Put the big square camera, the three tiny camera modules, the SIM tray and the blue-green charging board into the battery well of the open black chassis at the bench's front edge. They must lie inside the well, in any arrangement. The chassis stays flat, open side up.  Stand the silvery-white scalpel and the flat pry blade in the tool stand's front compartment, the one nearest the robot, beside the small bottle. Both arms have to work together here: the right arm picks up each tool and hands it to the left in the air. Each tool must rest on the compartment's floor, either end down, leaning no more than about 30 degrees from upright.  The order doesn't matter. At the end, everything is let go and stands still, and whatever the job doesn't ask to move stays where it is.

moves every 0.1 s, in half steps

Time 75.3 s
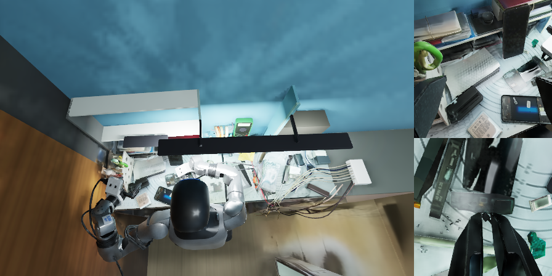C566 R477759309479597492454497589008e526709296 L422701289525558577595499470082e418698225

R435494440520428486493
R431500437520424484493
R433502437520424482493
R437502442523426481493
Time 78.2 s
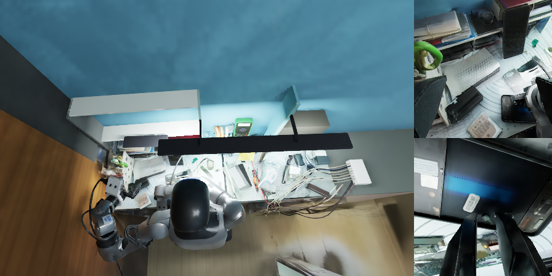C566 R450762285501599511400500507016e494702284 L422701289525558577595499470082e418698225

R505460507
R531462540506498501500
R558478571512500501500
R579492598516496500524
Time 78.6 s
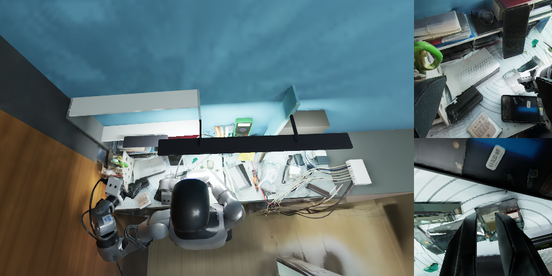C566 R458757295502599516400501508021e501699291 L422701289525558577595499470082e418698225

R580500602518492500524e576474554
R583502609520492500513e577474544
R583502609520490500500
R580502606518492500500
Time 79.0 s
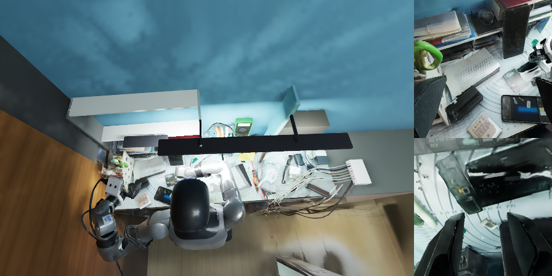C566 R474758315502596527400500506039e515695299 L422701289525558577595499470082e418698225

R576502604518492498500
R557502579514494500500
R541498561512496499500
R520496535506498501500
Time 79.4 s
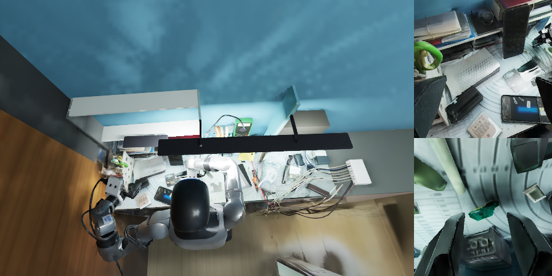C566 R483760327501594534400500502039e522694301 L422701289525558577595499470082e418698225

R510494519
R503494512
R503494510
R501494510
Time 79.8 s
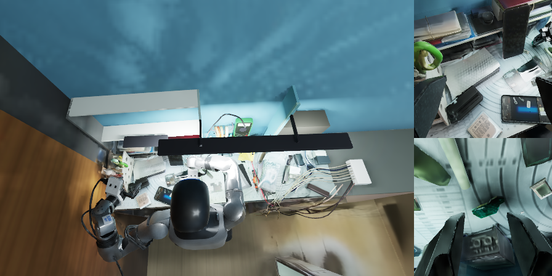C566 R484760328501594534400500501039e522693301 L422701289525558577595499470082e418698225

R501494508
R501494508
R499494506
R499496506
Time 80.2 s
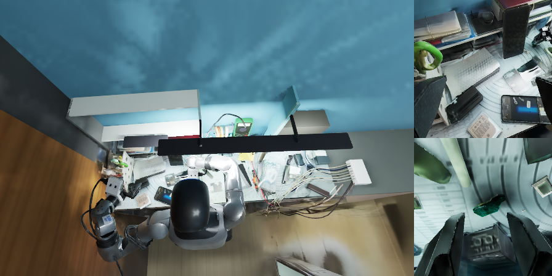C566 R484759329501594534400500502039e522693301 L422701289525558577595499470082e418698225

R500496504
R500496502
R498498500
hold
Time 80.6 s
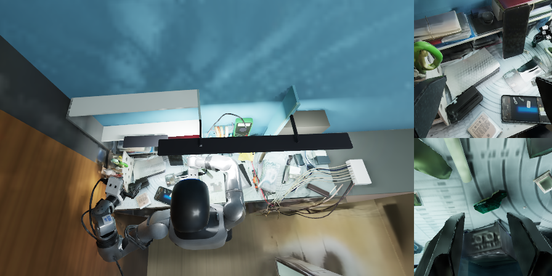C566 R485759329501594535400500502039e522693301 L422701289525558577595499470082e418698225

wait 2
R497510508
R498520516502502500500
R502524516
R509524511
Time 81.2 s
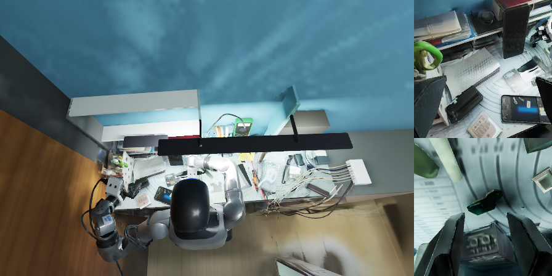C566 R483761331500593536400499503039e521695301 L422701289525558577595499470082e418698225

R507518507
R508514503
R506512501
R506512499
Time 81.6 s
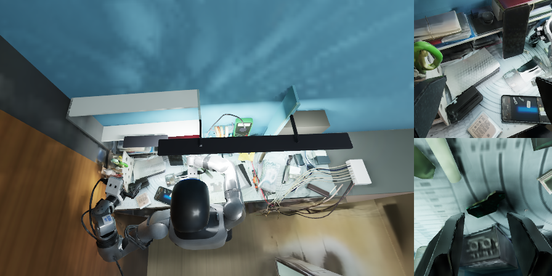C566 R483762332500593536400499503039e520696300 L422701289525558577595499470082e418698225

R506512499
R506512499
R506512497498500498461
R506512497498500498461
